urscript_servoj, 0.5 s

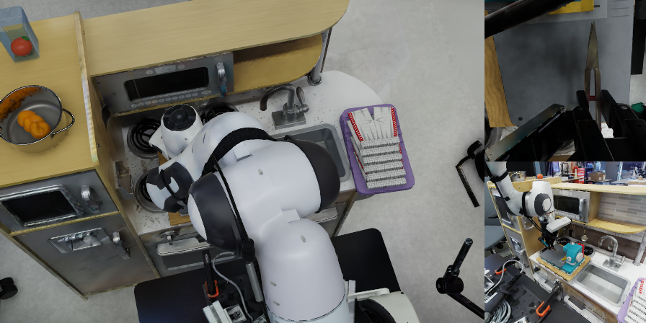R joints 8 41 6 -117 -13 158 -66, 557 144 123, 1 -1 -100, -100 0 -1, 17. Camera -21 131 1462, 41 -8 -91, -19 -98 0
servoj([0.1316, 0.7152, 0.1028, -2.0500, -0.2182, 2.7597, -1.1571])
rq_move(205)

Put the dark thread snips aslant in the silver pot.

servoj([0.1465, 0.2715, 0.1646, -2.1844, -0.2757, 2.4612, -1.2461])
rq_move(255)
